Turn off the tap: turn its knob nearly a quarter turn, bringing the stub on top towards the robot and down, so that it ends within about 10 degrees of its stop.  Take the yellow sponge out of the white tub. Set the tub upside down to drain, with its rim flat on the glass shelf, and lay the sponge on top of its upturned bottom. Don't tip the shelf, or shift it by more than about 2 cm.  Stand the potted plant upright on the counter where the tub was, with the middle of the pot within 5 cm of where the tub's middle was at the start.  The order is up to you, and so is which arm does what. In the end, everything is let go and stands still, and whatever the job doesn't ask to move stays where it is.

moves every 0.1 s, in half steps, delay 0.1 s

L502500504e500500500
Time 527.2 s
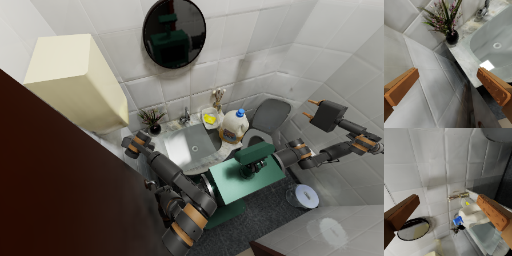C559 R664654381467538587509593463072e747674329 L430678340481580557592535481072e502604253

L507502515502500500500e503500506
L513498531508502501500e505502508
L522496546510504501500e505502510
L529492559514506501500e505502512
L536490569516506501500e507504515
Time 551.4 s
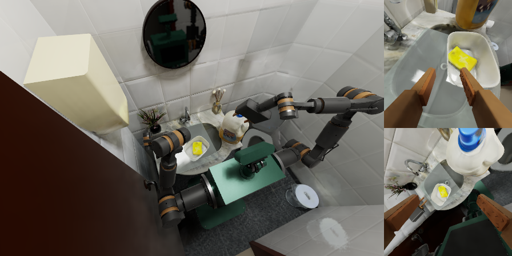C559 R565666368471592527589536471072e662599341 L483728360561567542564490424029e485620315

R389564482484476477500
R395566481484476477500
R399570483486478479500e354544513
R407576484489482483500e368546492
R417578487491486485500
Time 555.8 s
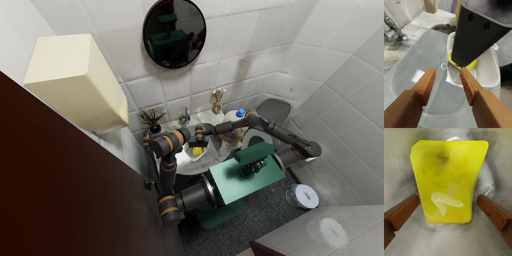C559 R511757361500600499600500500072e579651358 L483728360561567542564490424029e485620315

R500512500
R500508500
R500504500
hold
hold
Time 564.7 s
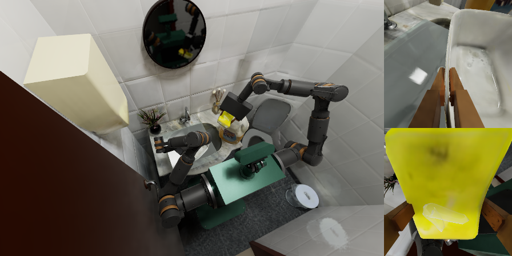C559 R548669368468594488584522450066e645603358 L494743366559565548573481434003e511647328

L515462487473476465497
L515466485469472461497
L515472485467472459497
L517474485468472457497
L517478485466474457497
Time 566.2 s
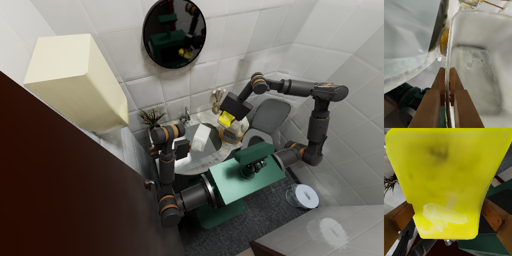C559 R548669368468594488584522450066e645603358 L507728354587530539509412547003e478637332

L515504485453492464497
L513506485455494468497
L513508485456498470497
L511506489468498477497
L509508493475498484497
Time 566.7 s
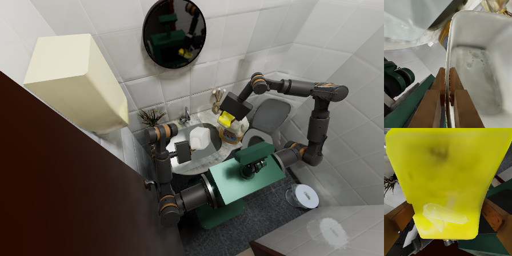C559 R548669368468594488584522450066e645603358 L511729350592519534483441579003e469643336

L507506495479500486497
L505504494485500489497
L502504496487500491497
L504504496487500493497
L504504496487500493497
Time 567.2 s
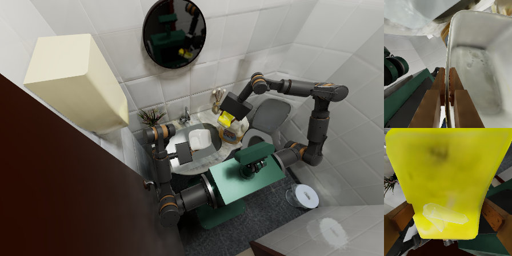C559 R548669368468594488584522450066e645603358 L512730349594514531477457587003e466648338

L504504496487500493497
L502504496489500493497
L503504494489502491497
L504506496487502491497
L504506496487500493497
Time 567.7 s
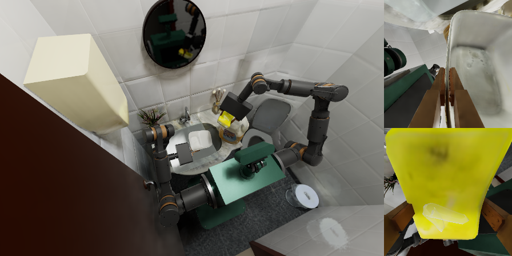C559 R548669368468594488584522450066e645603358 L513731348595510529475469592003e465651339

L504504496489500493497
L504504496489500493497
L504506496487500493497
L504506496487502493497
L502508496487502491497
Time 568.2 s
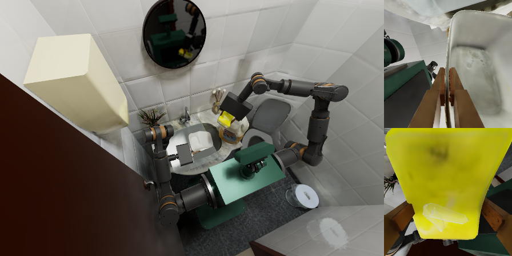C559 R548669368468594488584522450066e645603358 L514732347596508528474483595003e463654341

L505508494487500491497
L505512494483502490497
L505514494481502490497
L505514494485502491497
L505514494485502491497
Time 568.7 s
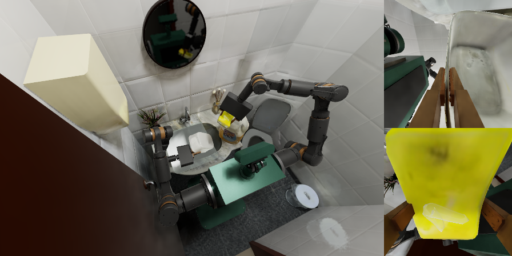C559 R548669368468594488584522450066e645603358 L515735345597503526474499597003e462660343

L504518496487500493497
L504518496487500493497
L502520498492502495497
L502522498498500498497
L500514498
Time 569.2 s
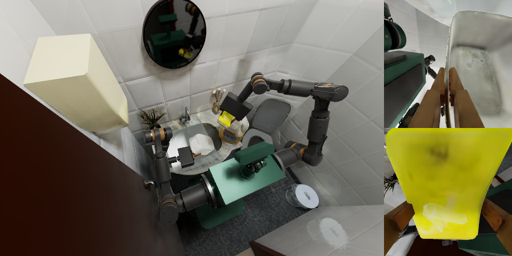C559 R548669368468594488584522450066e645603358 L516740344597500524476511596003e460666345

L500508500
hold
hold
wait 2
L500500500498500500509
hold
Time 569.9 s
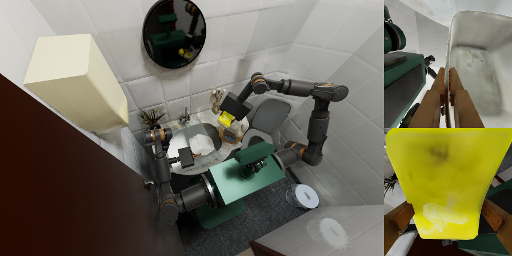C559 R548669368468594488584522450066e645603358 L516741344597499525476511596003e460668345

hold
hold
hold
L500500500500500500514
L500500500500500500505
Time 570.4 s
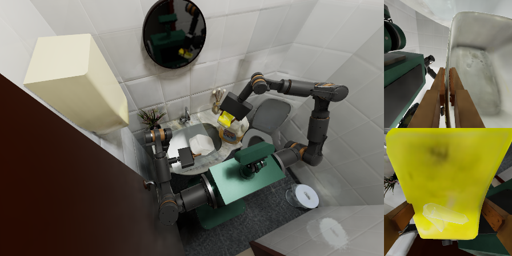C559 R548669368468594488584522450066e645603358 L516741344597499525476511596006e460668345

hold
hold
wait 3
L496502498
L494502497500500502500
L488506497500500504500
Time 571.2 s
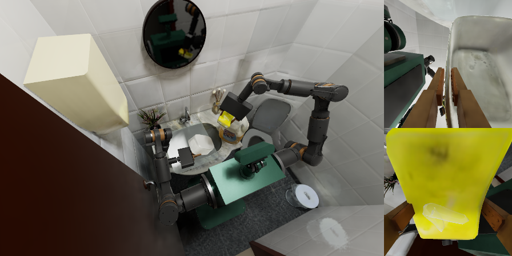C559 R548669368468594488584522450066e645603358 L516742344597500525475511596007e460669345

L480510496498502504500
L476516496497502506500
L476520496497500510500
L478524494497500512500
L478526494497500514500
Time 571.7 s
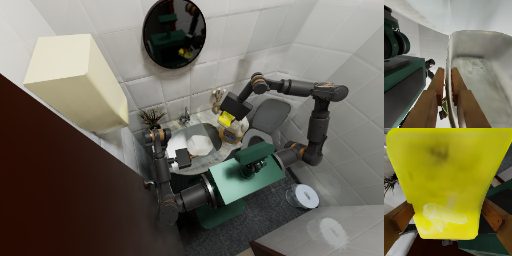C559 R548669368468594488584522450066e645603358 L510746343597506524475512596007e459669345

L478528496494500520500
L478528496494500524500
L478526496494500528500
L478524496493500532500
L478522498493500534500
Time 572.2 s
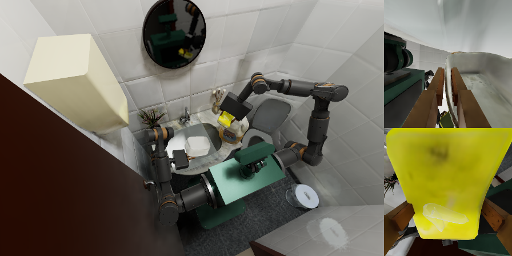C559 R548669368468594488584522450066e645603358 L504753342593528523472512595007e464664344

L476520498493500532500
L476518498493502534500
L476518498493502534500
L474516498495500532500
L474516498495500532500
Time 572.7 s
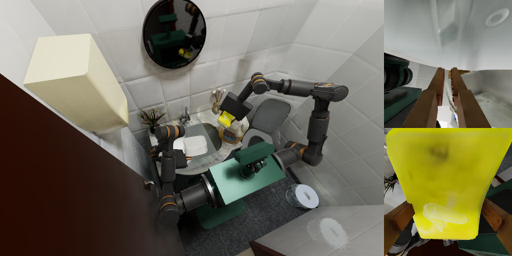C559 R548669368468594488584522450066e645603358 L498759341580556520470510595007e479654341

L474510498494500526500
L472506496496502520500
L470502495499502510500
L470498495500500504500
L472486496502502500500
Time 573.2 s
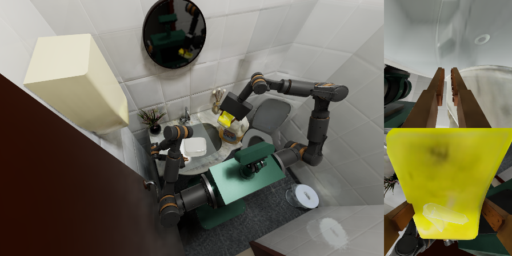C559 R548669368468594488584522450066e645603358 L491761340569570517468508595007e488650338

L474474494504504496500
L474456496509506493500
L476444496511510491500
L477438506511510491492
L475436514509508491492
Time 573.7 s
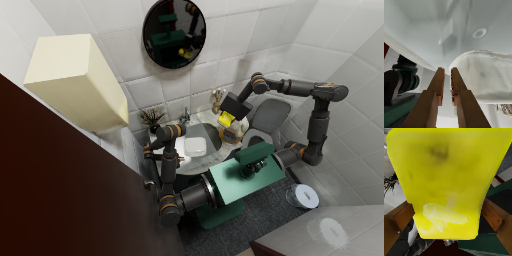C559 R548669368468594488584522450066e645603358 L484751338574566517475504597004e479645337

L472438526507506491500
L469442535507504493500
L466450543505502494500
L466454549503500494500
L475466536
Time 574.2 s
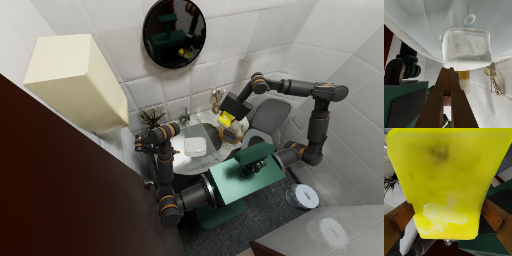C559 R548669368468594488584522450066e645603358 L476736347579559517479500598000e473638333

L484478523
L493490511
hold
hold
hold
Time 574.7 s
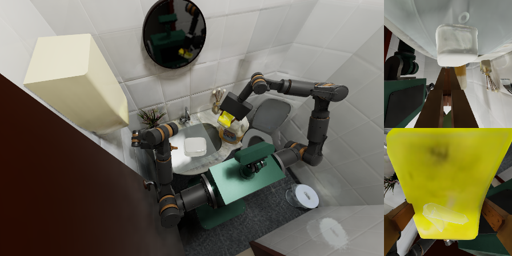C559 R548669368468594488584522450066e644603358 L473732351579558517479500598000e471637332

R492510499500506498500
R484518499500512496500
R470536497499520492500
R460550496499528488500
R454558496501532484500
R450560494499532484500e418522493
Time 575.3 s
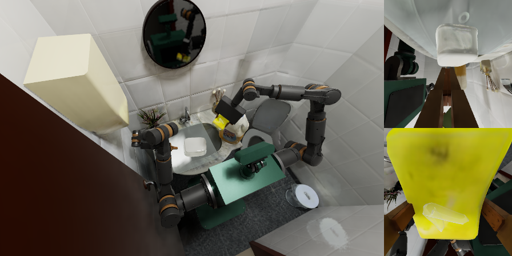C559 R541677367473596493574516435066e634605355 L473732351579558517479500598000e471637332

R448562493499532484500e417530503
R448564493499534484500
R448564493499534484500
R450564494499532486500
R450564494499532486500e416554501
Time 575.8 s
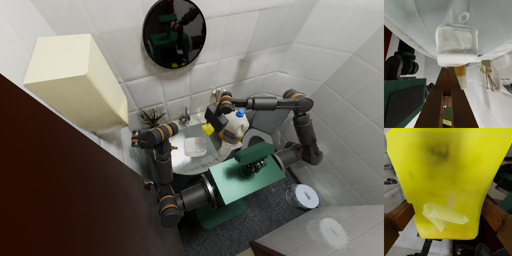C559 R528692367486599499551506414066e612613351 L473732351579558517479500598000e471637332

R450564494499534484500e415564505
R451568492499530486500
R453572490499524488500
R457576492499522490500
R459580492499520492500
